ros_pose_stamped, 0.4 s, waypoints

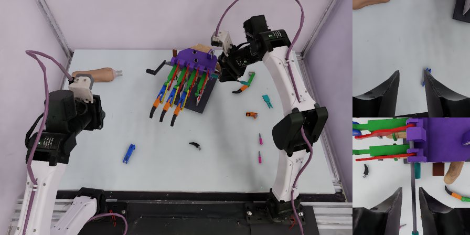R 421 -127 243, 24 64 -73, 92 -39 -4, 24. L 244 283 276, 84 -11 -54, -11 -99 2, 36. Camera -174 18 958, 51 2 -86, 2 -100 -1
right_pose: {position: {x: 0.4210, y: -0.1270, z: 0.2430}, orientation: {x: -0.779, y: -0.510, z: -0.294, w: 0.216}}
right_gripper: {position: 0.0241}
left_pose: {position: {x: 0.2437, y: 0.2834, z: 0.2765}, orientation: {x: 0.876, y: -0.044, z: 0.479, w: 0.037}}
left_gripper: {position: 0.0362}

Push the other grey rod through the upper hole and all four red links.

right_pose: {position: {x: 0.3946, y: -0.2033, z: 0.2397}, orientation: {x: -0.767, y: -0.521, z: -0.306, w: 0.219}}
right_gripper: {position: 0.0250}
left_pose: {position: {x: 0.2435, y: 0.2835, z: 0.2762}, orientation: {x: 0.876, y: -0.044, z: 0.478, w: 0.037}}
left_gripper: {position: 0.0360}
